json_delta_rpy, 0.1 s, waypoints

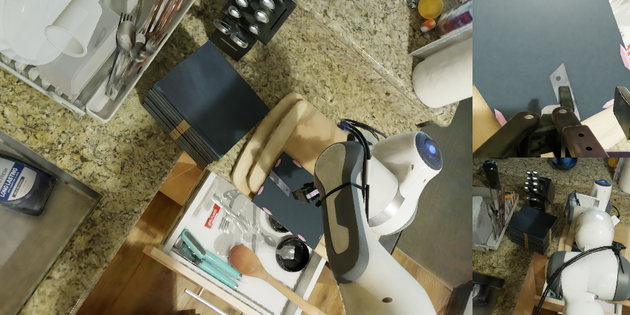R 548 -261 126, -11 12 -99, -51 84 16, 37. Camera 425 240 1000, 19 -35 -92, 3 -93 36

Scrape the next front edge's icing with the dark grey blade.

{"arm": {"position": {"x": 13.8, "y": 49.1, "z": 18.6}, "rotation": {"roll": -7.3, "pitch": -6.1, "yaw": 19.2}}}
